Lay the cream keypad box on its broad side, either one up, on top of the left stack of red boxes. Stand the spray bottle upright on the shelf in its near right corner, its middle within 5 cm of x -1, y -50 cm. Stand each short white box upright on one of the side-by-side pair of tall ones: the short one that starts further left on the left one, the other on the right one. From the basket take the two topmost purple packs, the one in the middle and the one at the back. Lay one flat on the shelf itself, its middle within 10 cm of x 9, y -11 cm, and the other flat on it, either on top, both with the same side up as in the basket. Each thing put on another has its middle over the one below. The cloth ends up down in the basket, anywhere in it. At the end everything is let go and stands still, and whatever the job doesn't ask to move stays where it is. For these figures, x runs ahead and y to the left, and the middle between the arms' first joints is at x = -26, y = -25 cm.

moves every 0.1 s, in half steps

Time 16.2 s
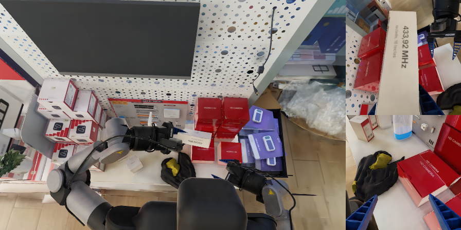C566 R554763296432560542553500585080e607728200 L515700314587547516489549414032e405696275

L496474499513502493490
L496472499519502492490
L496470499522502492490
L496478502516502493490
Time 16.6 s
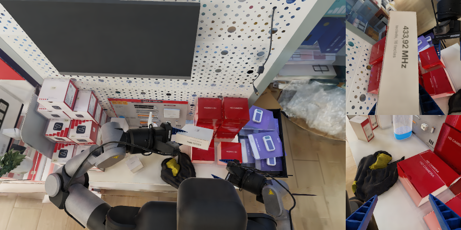C566 R554763296432560542553500585080e607728200 L515695314589541520490561421032e403698272

L498478506520502491490
L501472508530502488490
L501482506519500492490
L504490511520498491490
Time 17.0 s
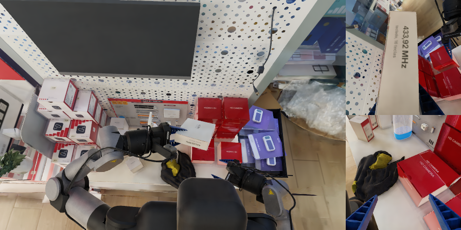C566 R554763296432560542553500585080e607728200 L515691315592532525493574433032e403702269

L509488520530498488490
L512496523530498488490
L514504524527496489490
L512508517520496491490
